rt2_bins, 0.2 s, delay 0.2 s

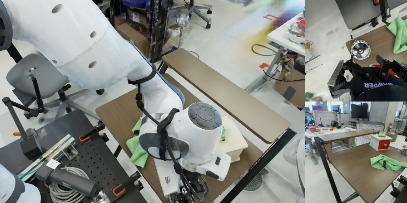R 466 -251 120, 1 -1 -100, 34 94 0, 85. Camera 224 -409 806, 38 54 -75, 82 -57 0

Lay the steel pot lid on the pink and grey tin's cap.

0 128 137 133 128 128 128 0
